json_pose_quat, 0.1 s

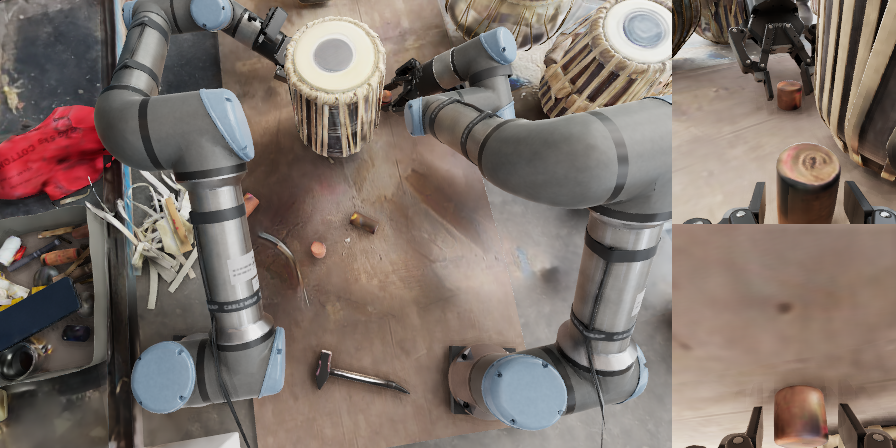R 663 -94 21, 5 67 -74, -100 7 0, 54. L 723 80 32, -33 -85 -41, -93 36 0, 56. Camera 74 0 989, 26 2 -97, 3 -100 -1
{"right": {"position": [0.663, -0.094, 0.021], "rotation": [0.264, -0.636, 0.682, 0.246], "gripper": 0.054}, "left": {"position": [0.723, 0.080, 0.032], "rotation": [0.450, 0.474, -0.692, 0.307], "gripper": 0.056}}

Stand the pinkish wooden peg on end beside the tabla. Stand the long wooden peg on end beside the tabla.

{"right": {"position": [0.652, -0.114, 0.057], "rotation": [0.264, -0.637, 0.681, 0.245], "gripper": 0.055}, "left": {"position": [0.726, 0.112, 0.060], "rotation": [0.440, 0.461, -0.708, 0.303], "gripper": 0.057}}
